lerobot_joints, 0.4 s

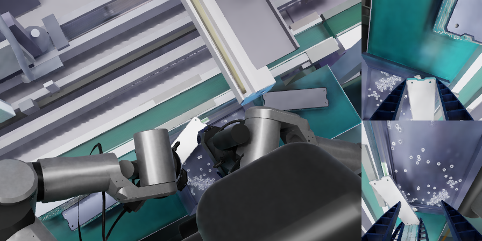R joints -5 -25 41 -134 -20 98 48, 191 -54 75, 11 21 -97, -99 -7 -12, 74. L joints -79 36 -102 -116 -121 -62 49, 217 50 50, 1 -3 -100, 91 41 0, 52. Camera 146 45 1145, 14 -8 -99, -47 -88 0
{"right_j1.pos": -5.2, "right_j2.pos": -24.8, "right_j3.pos": 40.8, "right_j4.pos": -134.2, "right_j5.pos": -20.2, "right_j6.pos": 98.2, "right_j7.pos": 47.8, "right_grip.pos": 72, "left_j1.pos": -78.9, "left_j2.pos": 36.4, "left_j3.pos": -102.0, "left_j4.pos": -116.4, "left_j5.pos": -121.4, "left_j6.pos": -62.3, "left_j7.pos": 49.2, "left_grip.pos": 50}

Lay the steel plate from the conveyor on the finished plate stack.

{"right_j1.pos": -17.3, "right_j2.pos": -19.7, "right_j3.pos": 45.1, "right_j4.pos": -125.7, "right_j5.pos": -23.9, "right_j6.pos": 109.2, "right_j7.pos": 60.2, "right_grip.pos": 71, "left_j1.pos": -77.2, "left_j2.pos": 36.5, "left_j3.pos": -103.2, "left_j4.pos": -120.2, "left_j5.pos": -124.0, "left_j6.pos": -63.2, "left_j7.pos": 69.9, "left_grip.pos": 38}
